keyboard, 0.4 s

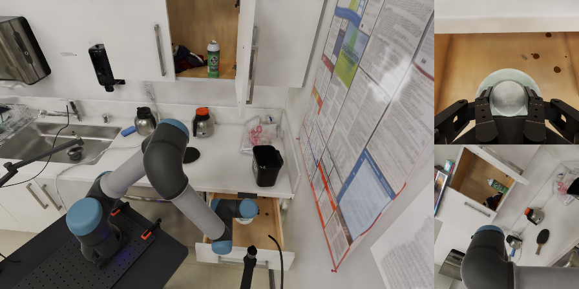R 142 1024 681, 5 85 52, 99 1 -10, 42. Camera 1001, 0 64 77, 100 0 0

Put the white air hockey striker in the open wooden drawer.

> f35 w4 x40
